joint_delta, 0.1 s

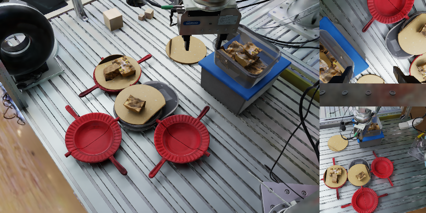R joints -20 -90 89 -89 -90 196, 491 -64 230, 0 -1 -100, 58 81 -1, 76. Camera 141 399 729, 44 -39 -81, -65 -76 2

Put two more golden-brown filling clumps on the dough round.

R450489511501500351502
